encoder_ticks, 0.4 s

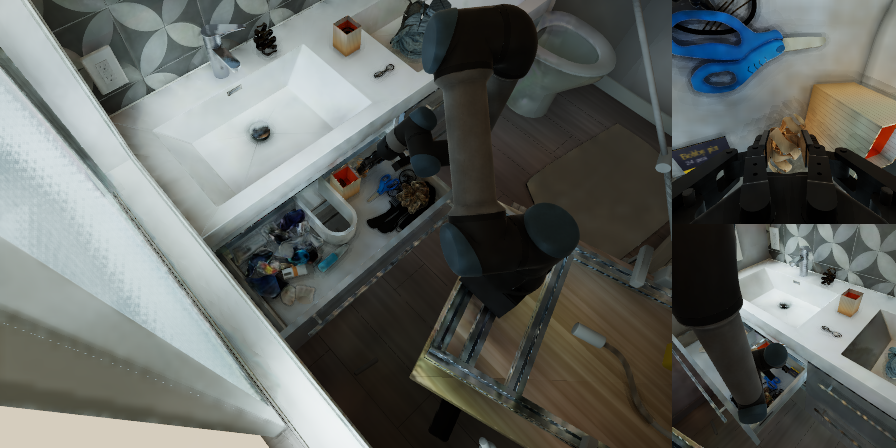R joints -212 -31 121 -184 -58 151, 544 -33 -212, 33 41 -85, -4 91 42, 30. Camera 4 596 983, 33 -31 -89, -65 -76 2
-368,1693,3428,-50,1383,3763,30

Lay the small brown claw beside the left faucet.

-425,1485,3550,71,1386,3696,20
